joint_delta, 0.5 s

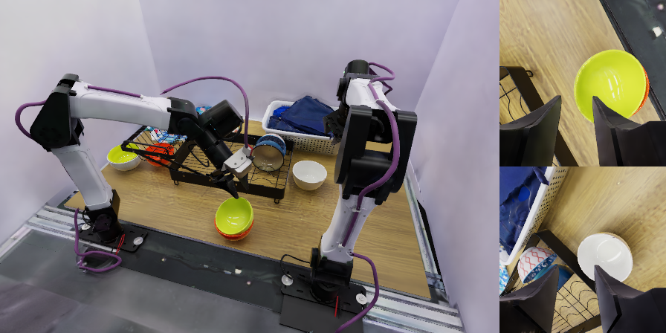R joints 2 91 84 -48 5 55, 400 -276 200, 58 -6 -81, -68 -59 -44, 40. L joints -59 89 70 -37 31 53, 141 -53 149, -20 -68 -71, -87 46 -19, 35. Camera -330 -207 652, 74 20 -65, 27 -96 0

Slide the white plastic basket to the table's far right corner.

R555628570553492807501 L498502498514509512501
